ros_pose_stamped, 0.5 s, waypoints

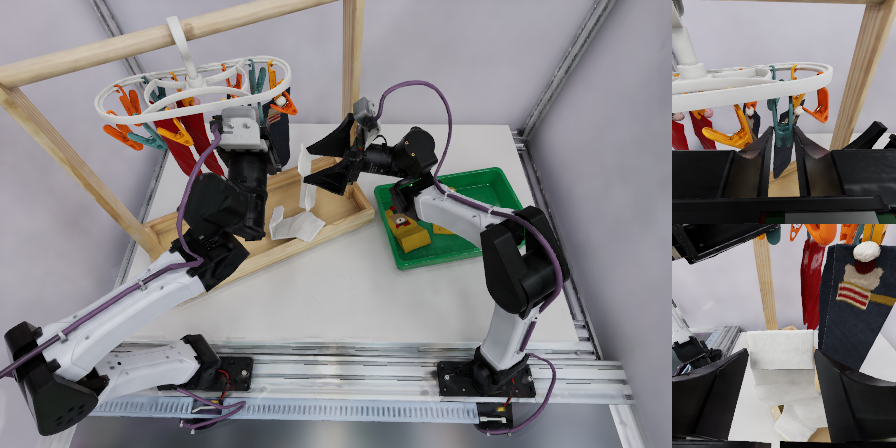R 343 72 323, -1 98 21, 100 2 -6, 72. L 329 153 437, 96 1 27, 2 -100 -1, 19. Camera -121 8 864, 51 2 -86, 2 -100 -1
right_pose: {position: {x: 0.3435, y: 0.0719, z: 0.3229}, orientation: {x: -0.454, y: -0.432, z: -0.533, w: 0.568}}
right_gripper: {position: 0.0722}
left_pose: {position: {x: 0.3291, y: 0.1526, z: 0.4369}, orientation: {x: -0.606, y: -0.002, z: -0.796, w: 0.009}}
left_gripper: {position: 0.0193}

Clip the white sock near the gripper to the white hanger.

right_pose: {position: {x: 0.3327, y: 0.1254, z: 0.3526}, orientation: {x: -0.356, y: -0.368, z: -0.604, w: 0.611}}
right_gripper: {position: 0.0669}
left_pose: {position: {x: 0.3291, y: 0.1526, z: 0.4369}, orientation: {x: -0.609, y: 0.004, z: -0.793, w: 0.010}}
left_gripper: {position: 0.0120}
